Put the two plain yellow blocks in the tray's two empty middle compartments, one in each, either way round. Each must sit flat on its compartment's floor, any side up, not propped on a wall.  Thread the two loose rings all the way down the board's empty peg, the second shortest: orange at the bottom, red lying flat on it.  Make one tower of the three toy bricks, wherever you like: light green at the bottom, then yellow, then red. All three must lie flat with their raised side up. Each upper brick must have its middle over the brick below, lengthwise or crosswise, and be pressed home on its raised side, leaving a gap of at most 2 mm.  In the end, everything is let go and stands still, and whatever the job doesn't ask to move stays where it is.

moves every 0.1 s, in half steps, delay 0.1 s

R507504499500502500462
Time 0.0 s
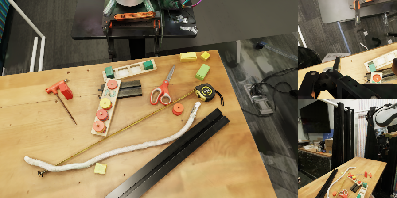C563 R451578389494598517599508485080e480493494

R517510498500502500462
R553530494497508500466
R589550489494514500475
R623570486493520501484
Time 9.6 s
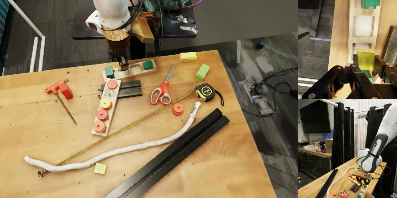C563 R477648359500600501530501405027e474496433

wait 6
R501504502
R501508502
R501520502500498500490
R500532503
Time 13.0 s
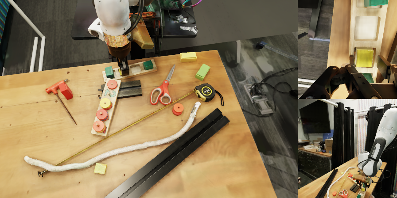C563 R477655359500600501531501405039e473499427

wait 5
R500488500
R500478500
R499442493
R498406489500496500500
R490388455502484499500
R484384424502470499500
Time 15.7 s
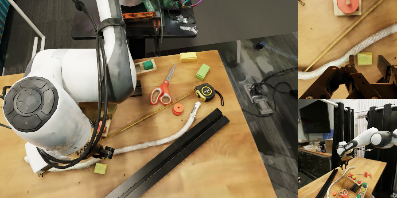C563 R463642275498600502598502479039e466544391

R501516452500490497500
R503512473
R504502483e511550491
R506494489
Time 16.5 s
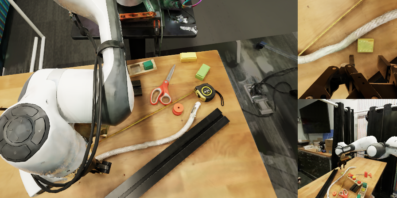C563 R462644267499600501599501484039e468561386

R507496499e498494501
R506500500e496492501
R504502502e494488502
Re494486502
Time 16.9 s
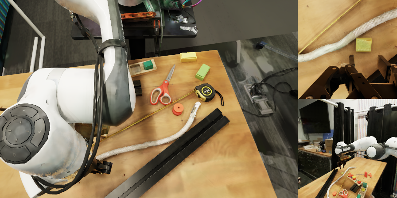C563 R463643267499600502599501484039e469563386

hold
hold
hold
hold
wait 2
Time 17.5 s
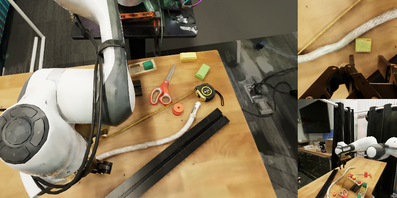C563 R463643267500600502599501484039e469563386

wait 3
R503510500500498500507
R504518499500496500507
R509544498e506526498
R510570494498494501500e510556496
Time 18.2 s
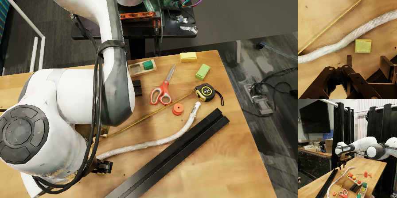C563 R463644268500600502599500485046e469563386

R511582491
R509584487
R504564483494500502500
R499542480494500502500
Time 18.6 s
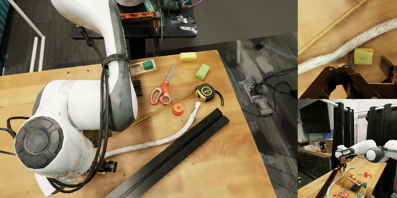C563 R464655269501600504599500487046e470569386

R497520479493500504500
R497512484494500502500
R498508489
R499504490
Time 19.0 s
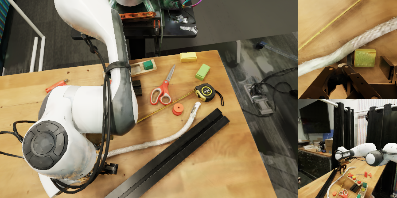C563 R464659268501600502599499487046e471574386

R501502492
R502500493
R502500493
R498494491
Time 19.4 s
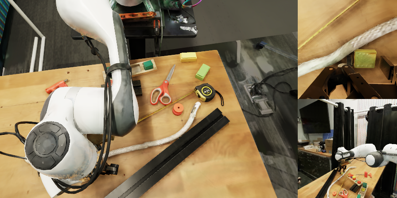C563 R465660268501600502599499487046e471576386

R493490492
R490488495
R492492497
R494496500
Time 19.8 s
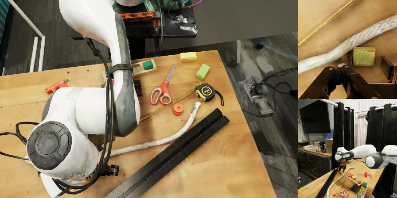C563 R465659267500600501599500487046e472578386

hold
hold
hold
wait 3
R501500502501500502460
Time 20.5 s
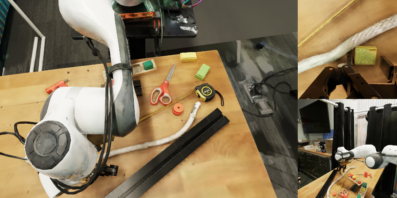C563 R464659267500600501599500487046e472578386

R501500502501500502460
R501500502501500502460
R501500502500500500466
R501500502500500500467
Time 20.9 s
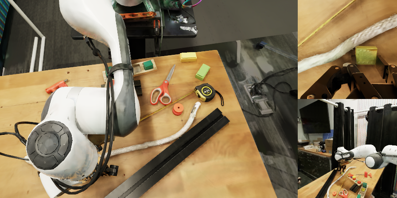C563 R464659267499600501599501487033e472578386

R500500500500500500467
R500500500500500500467
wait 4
R500490500
R500480500
R501450504502502499490
R502442506e479396500
R503410513502506499490
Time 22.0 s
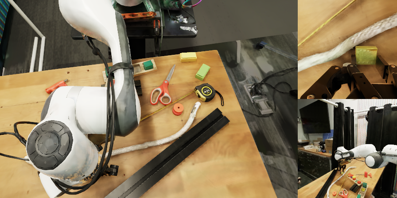C563 R464657267499600501599501488033e472575386

R507406536500514497490e469314519
R509418553502520499490
R517418593503530497490
R529450644507540496490
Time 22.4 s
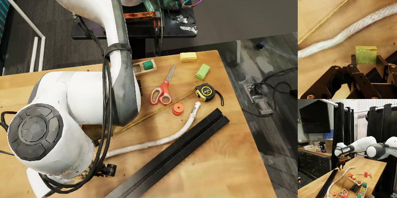C563 R464643264498600496599501483033e469558387

R534494658516534494490
R550556723526538493490
R562604761529546491490
R569620787529554491490
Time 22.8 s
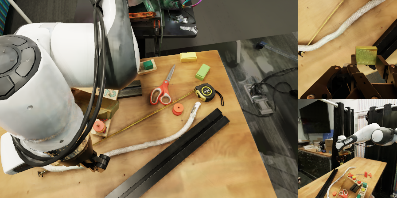C563 R465624268497599488594498466033e468534394

R570620813529560491490
R570612831529564491490
R569604842529566491490
R567596847528566492490
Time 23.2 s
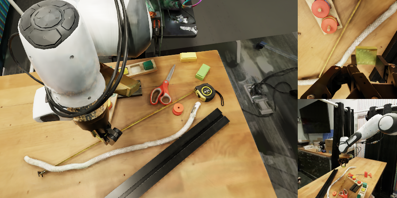C563 R472627288499599489582495444033e469517406

R563590845526564493490
R557582832524564495490
R551564800517564496490
R546530749506562498490
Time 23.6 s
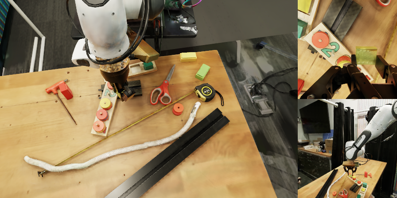C563 R480638328500600500561500421033e474502422

R539516680497556500490
R534518637493550501490
R526522586492538499490
R518528548492526499490
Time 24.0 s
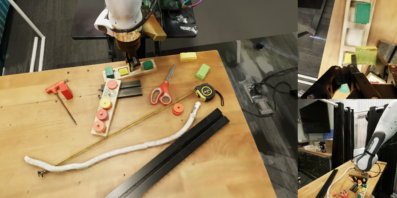C563 R486645359500600504540504408033e477495434

R510516512493516498490
R505504490493510498490
R504496478494508500490
R506494474494506500490
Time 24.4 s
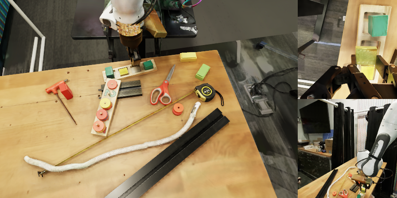C563 R487649366500600503533503406033e478495435

R507494475494504500490
R509494474494504500490
R507494478
R506496482
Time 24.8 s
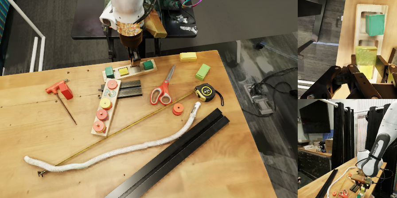C563 R487648365501600502531502405033e478495435

R504498486
R501500492
R499502496
R500504500
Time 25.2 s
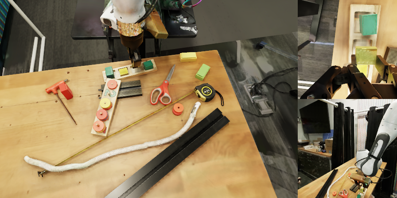C563 R488647362501600500530500405033e478495435

R498506501
R500504503
hold
hold
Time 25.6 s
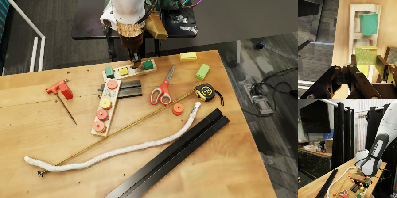C563 R488648363500600501530501405033e478495434

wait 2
R500504500
R500510500
R498522501
R497532500
R499532498
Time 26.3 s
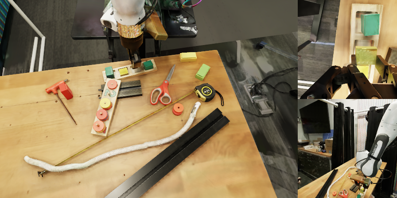C563 R487649363500600501531501405033e478495433

R500528497
R502520496
R503516495
R503512495
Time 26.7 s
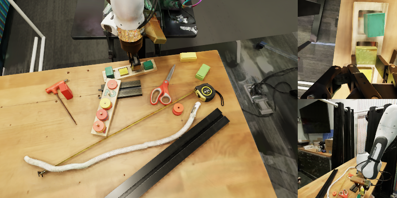C563 R487653363500600502531502405033e478497430

R503510495
R502508496
R502506496
R502502496
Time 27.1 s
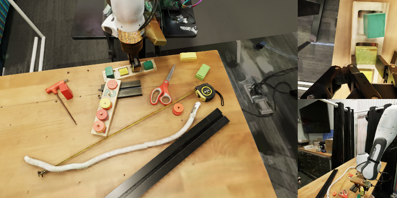C563 R487655363500600502531502405033e478498428

R502502496
hold
hold
hold
hold
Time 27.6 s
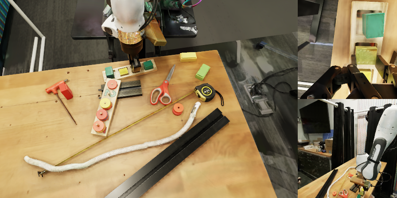C563 R487655362500600501531501405033e478498428

hold
hold
hold
R500498503500500500514
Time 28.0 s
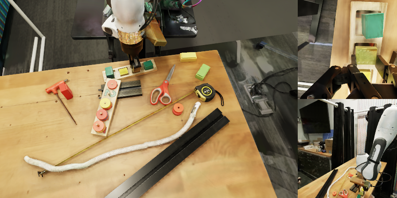C563 R487655362500600501531501405033e478498428

R500498503500500500512
R500498503500500500512
R500498503500500500506
hold
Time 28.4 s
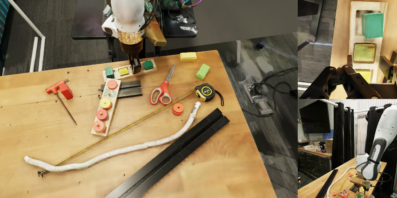C563 R487655362500600501531501405045e478498428

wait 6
R500488503
R500478503
R506446495500492500500
R515418490500486500500
R544412462502460499500
R567418434502436499500
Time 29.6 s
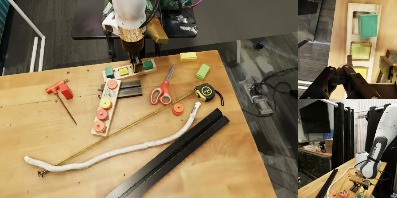C563 R489650361500600500534500406045e479497431

R592444405503412500506
R606472387504400499506
R614494375507392499506
R617512367507388499500
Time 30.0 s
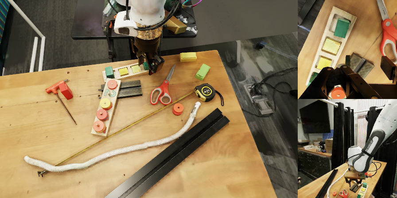C563 R502639349499600498569499428051e481496433

R619520363508388501500
R618524361507388499500
R604524376507404499500
R589522392507418499500
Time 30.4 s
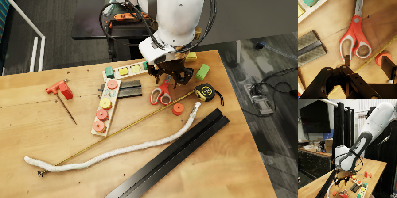C563 R518639332499600498597501475051e483503420

R560518422507444499500
R538514446507462499500
R522510468507478499500
R511506480504486499500
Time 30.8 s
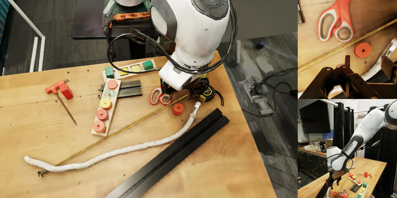C563 R527641322499600499600501502051e484510411

R508504488504490499500
R506502492504492499500
R506502492504494499500
R506502492504494499500
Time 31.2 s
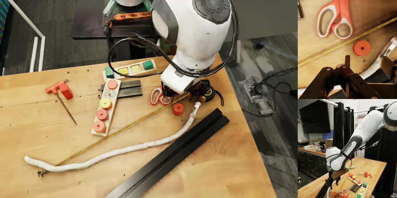C563 R527641320499600499600501504051e484511410

R506504492504496499500
R503504495
R502504496
hold
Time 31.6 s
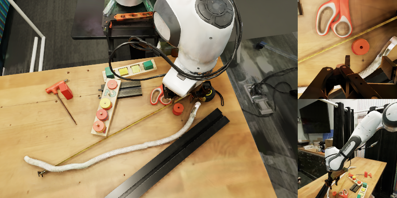C563 R528641319499600501600501507051e484513409

hold
hold
R500498503
R501498504
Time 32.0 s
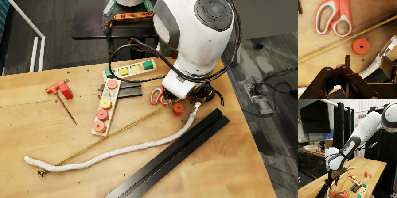C563 R528642319499600501600501507051e483513408

R501498504
R501498504
R498498504
R498498504
R498498504500488500500
R500498506500478500500
R501506507500462500500
R499516508500452500500
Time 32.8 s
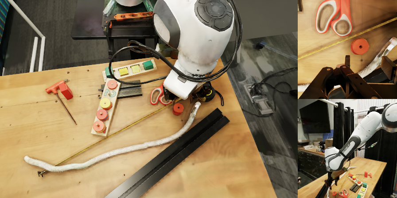C563 R529642319500600501599500513051e483513408

R498544507498460501500
R495570504498474501500
R497582503498486501500
R499584496497492500500
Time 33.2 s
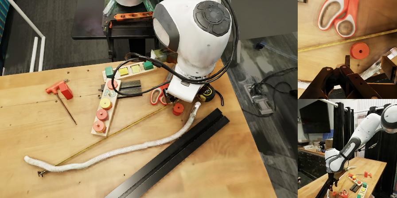C563 R529646321499600503596500530051e482515406

R498566491494494500500
R498546486493496501500
R498524483493498501500
R500512482493498501500
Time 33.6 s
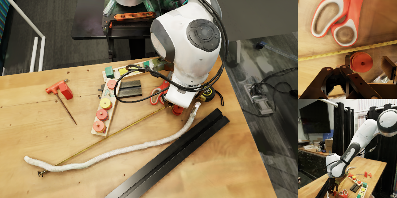C563 R528655322500600504595499531051e482519403

R500506482491498502500
R501506483491498502500
R500506484494498502500
R501506486494498502500
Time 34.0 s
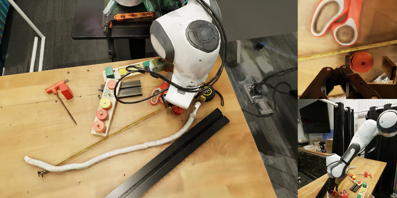C563 R528655322500600503595499532051e482520402

R501508489
R502506490
R503506495
R502502496
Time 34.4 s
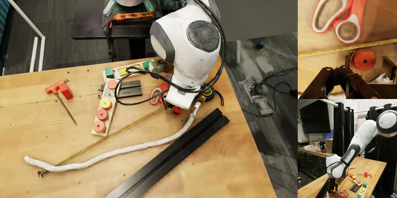C563 R528656320500600501594500533051e483520402

hold
hold
hold
hold
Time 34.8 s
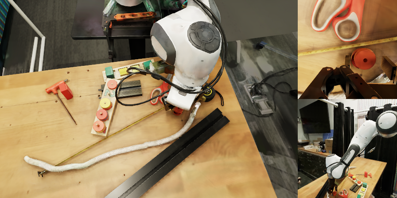C563 R528656320499600501595500533051e483521402

hold
hold
R500500503500500500460
R500500503500500500460
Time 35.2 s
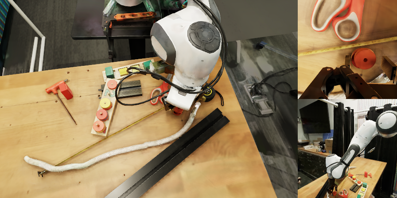C563 R528656320499600501595500532049e483521402

R500500503500500500460
R500500503500500500462
R500500503500500500465
R500500503500500500465
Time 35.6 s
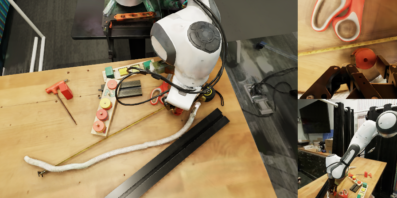C563 R528656320499600501595500532035e483520402

R500500503500500500465
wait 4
R500490503
R500478503
R491444505
R481410506501504502490
R439398515504514502490
R400398528507524502490
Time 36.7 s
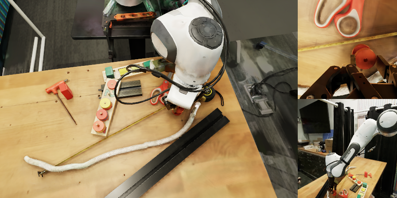C563 R528652318499600500595501531035e482518404

R359426542510532502490
R338452551511536501490
R329474556511540501490
R329484556511540501490
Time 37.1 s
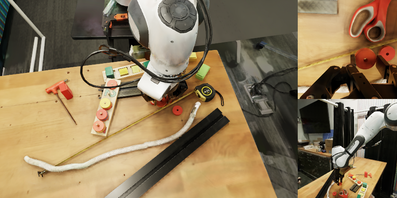C563 R508642320497600502599502516035e476511411

R333486555511540501490
R339484552511540501490
R359480548508538501490
R376480544508534501490
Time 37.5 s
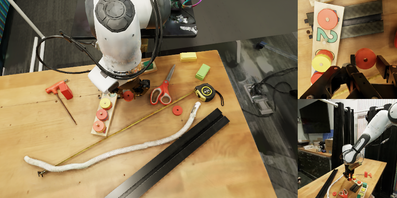C563 R481643325497600507600504496035e469507415

R415480536507526499490
R447480530506518498490
R480482523505512496490
R497482518503506497490
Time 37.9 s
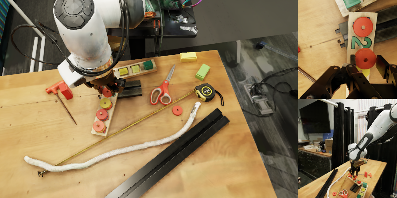C563 R466643328497599509598505483035e466506417

R504482517
R506482516
R506482516
R506484516
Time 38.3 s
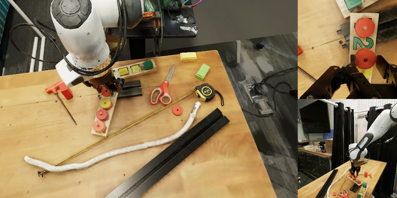C563 R466642329497599510598505482035e465506418

R505484515
R504488510
R504494505
hold
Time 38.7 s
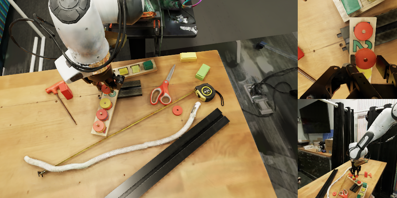C563 R466640330497599511598505480035e466505419

hold
R500504497
R500504497
R500504497
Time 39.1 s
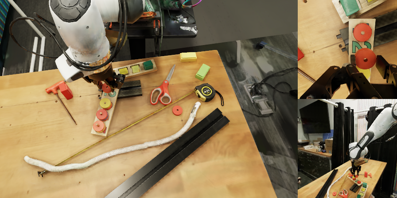C563 R467640331498599511598504481035e466504420

R500504497
R499504498
R497504497
R497504497
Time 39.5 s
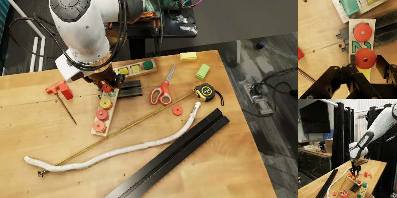C563 R467640331498599511598504481035e466504420

R497504497
R499506496
R499510496
R499516496
R498522494
R496524493
R496526490
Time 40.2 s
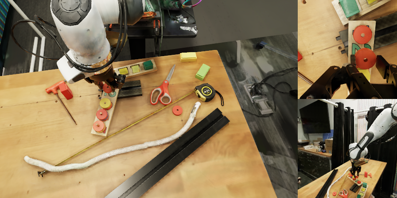C563 R467642332498599512598504482035e466505419

R495524488
R494520487
R494518487
R493514485
